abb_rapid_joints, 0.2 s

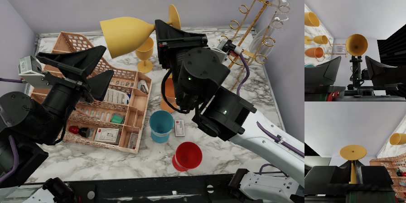R joints 50 78 79 1 48 87, 354 -47 450, 100 3 0, 0 -2 -100, 10. L joints -41 53 61 -7 -16 -90, 274 93 434, 91 -41 1, -1 0 100, 86. Camera 17 -9 797, 40 -1 -92, -5 -100 -1
T_ROB_R: MoveAbsJ [50.0,77.9,78.5,1.4,48.0,86.6], vmax, fine, tool0;
T_ROB_R: g_MoveTo 10.1;
T_ROB_L: MoveAbsJ [-40.9,53.4,60.9,-6.5,-16.2,-89.9], vmax, fine, tool0;
T_ROB_L: g_MoveTo 86.5;

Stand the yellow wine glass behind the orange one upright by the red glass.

T_ROB_R: MoveAbsJ [50.2,77.9,78.6,0.7,48.6,87.4], vmax, fine, tool0;
T_ROB_R: g_MoveTo 0.0;
T_ROB_L: MoveAbsJ [-40.4,54.5,62.4,-4.5,-14.6,-90.0], vmax, fine, tool0;
T_ROB_L: g_MoveTo 87.4;
